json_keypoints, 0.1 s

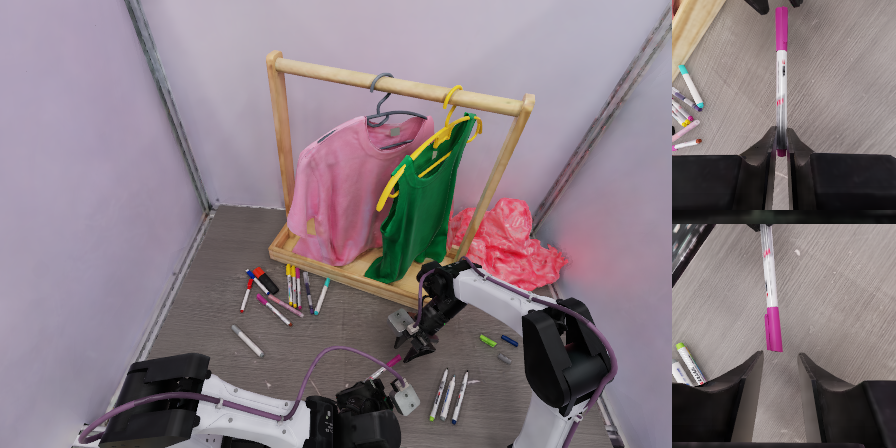R 232 -83 79, -44 63 -64, 83 56 -2, 32. L 144 9 82, 73 -38 -56, -67 -54 -51, 9. Camera -104 59 864, 68 4 -73, 7 -100 1
{"right": {"points": [284.2, -158.6, 156.4, 210.3, -97.8, 79.6, 253.0, -68.9, 78.6]}, "left": {"points": [55.9, 54.5, 149.3, 134.0, 1.0, 74.1, 153.7, 16.8, 89.0]}}

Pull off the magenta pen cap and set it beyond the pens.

{"right": {"points": [272.2, -135.6, 157.0, 194.0, -80.0, 80.2, 234.8, -47.6, 79.9]}, "left": {"points": [55.9, 54.9, 148.0, 136.7, 4.1, 74.6, 150.2, 14.9, 84.7]}}
